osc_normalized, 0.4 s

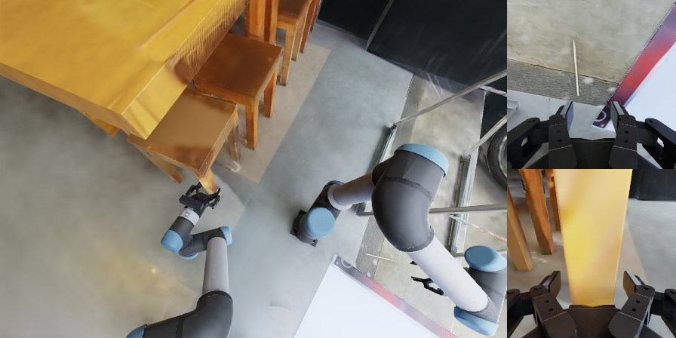R -491 231 198, -10 94 -34, 99 10 -1, 73. L 425 325 162, -41 -11 -91, 26 -97 0, 45. Camera -187 79 1071, -18 34 -92, 88 47 0

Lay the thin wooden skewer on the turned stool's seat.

[0.027, -0.331, 0.040, -0.005, 0.000, 0.002, -1.00, -0.081, 0.110, -0.353, 0.001, 0.003, -0.003, 0.56]
